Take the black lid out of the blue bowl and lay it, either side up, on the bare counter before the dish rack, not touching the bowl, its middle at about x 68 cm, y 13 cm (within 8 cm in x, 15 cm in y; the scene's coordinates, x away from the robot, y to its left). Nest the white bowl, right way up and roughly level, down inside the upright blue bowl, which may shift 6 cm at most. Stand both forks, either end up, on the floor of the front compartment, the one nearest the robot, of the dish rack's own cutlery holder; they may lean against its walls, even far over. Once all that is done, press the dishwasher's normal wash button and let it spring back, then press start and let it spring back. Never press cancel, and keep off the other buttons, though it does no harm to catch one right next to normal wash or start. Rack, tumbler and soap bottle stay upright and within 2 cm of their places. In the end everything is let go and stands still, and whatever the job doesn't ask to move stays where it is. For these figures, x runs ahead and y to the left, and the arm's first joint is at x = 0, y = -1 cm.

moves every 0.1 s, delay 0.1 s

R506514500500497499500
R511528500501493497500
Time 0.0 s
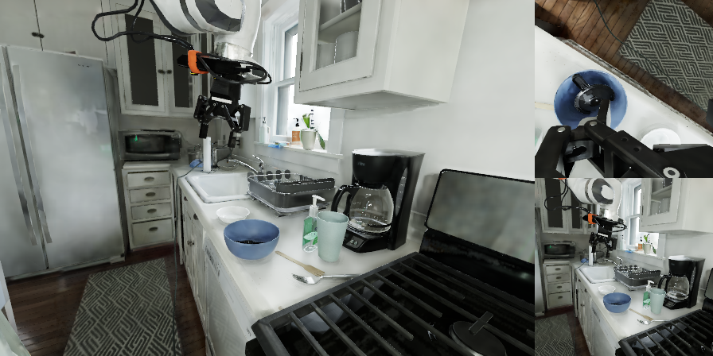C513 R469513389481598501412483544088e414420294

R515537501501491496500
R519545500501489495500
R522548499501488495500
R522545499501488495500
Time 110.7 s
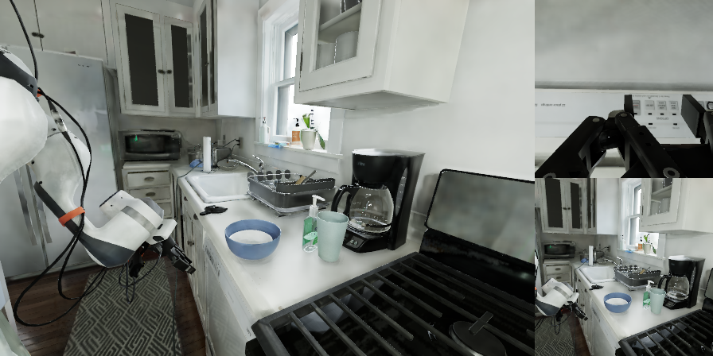C513 R439623423552580530449501586054e360489358

R495486486501502500529
R495488488501502500520
R495489489501501500511
R494489490
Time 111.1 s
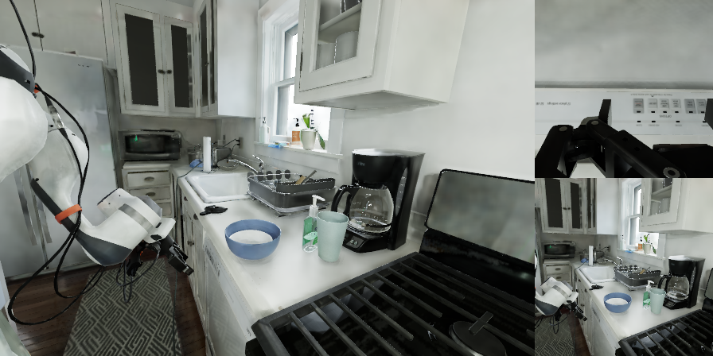C513 R439622422552580529450501586087e359487357

R494490491
R495492493
R497495495
R500498498
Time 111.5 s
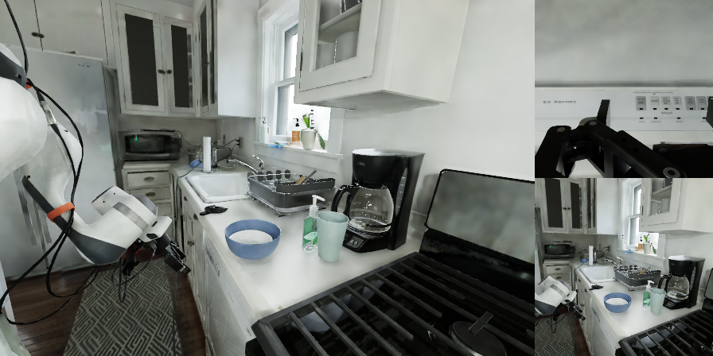C513 R438619419552580529451500587088e357485355

hold
R502501503
R501502503
R501502503
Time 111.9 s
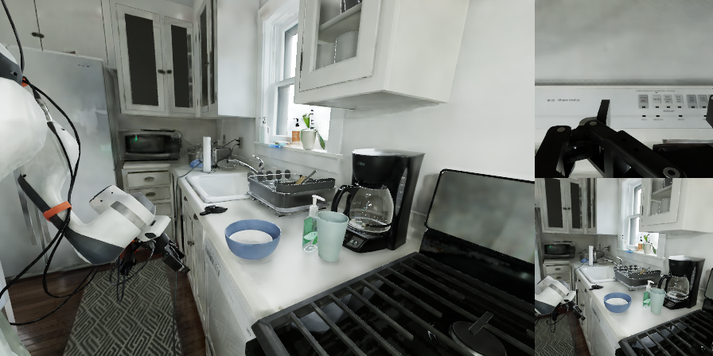C513 R438618419553580529451501587088e357485354

R500502503
R500502503
R500503503
R500503503
R500503503
R500503502
R500503501
R499503500
R499503499
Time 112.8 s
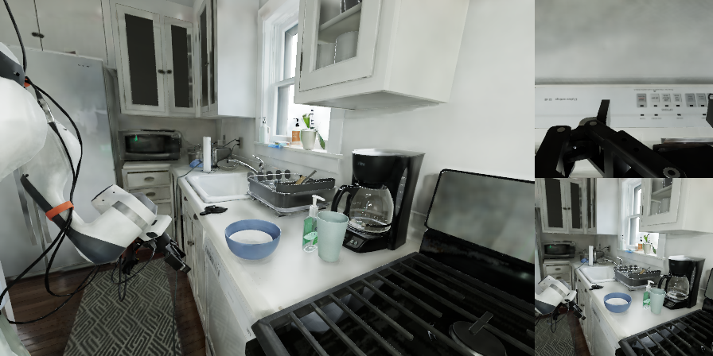C513 R438618419552580530451500587088e357485355

R499503499
R499502499
hold
hold
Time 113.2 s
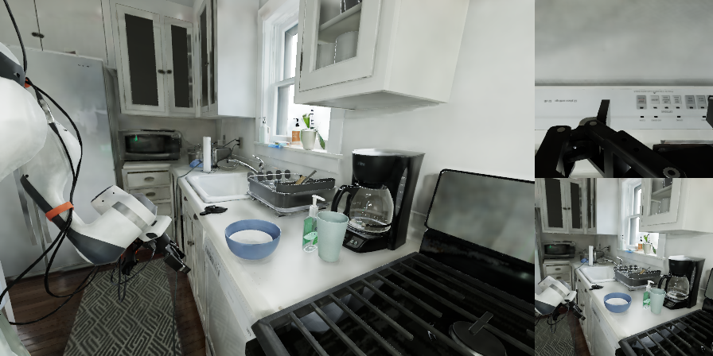C513 R438619419552580530450500587088e357485355

hold
hold
hold
hold
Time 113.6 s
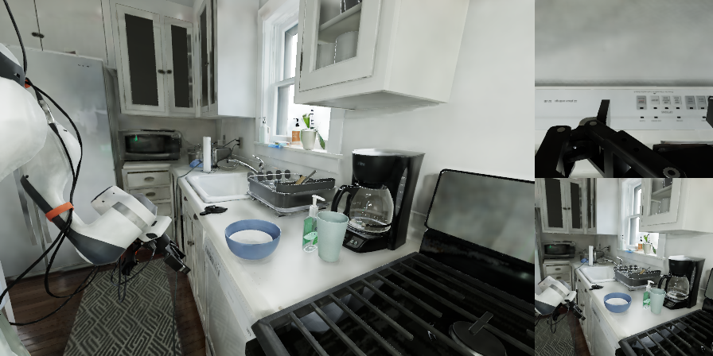C513 R438619419552580530450500587088e357485355

hold
hold
hold
hold
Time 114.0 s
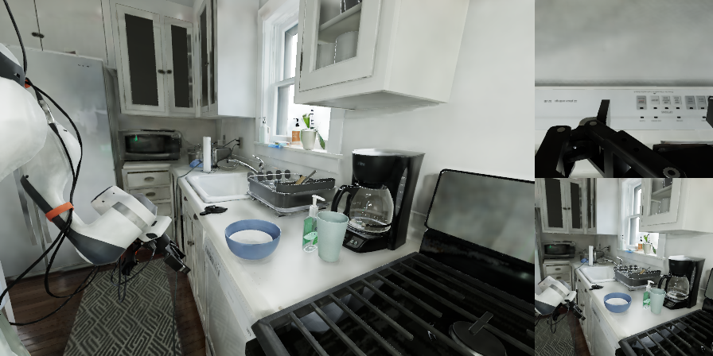C513 R438619419552580530450500587088e357485355

hold
hold
hold
hold
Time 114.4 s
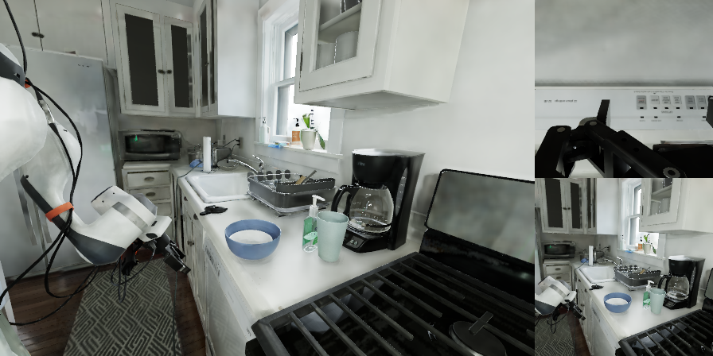C513 R438619419552580530450500587088e357485355

done
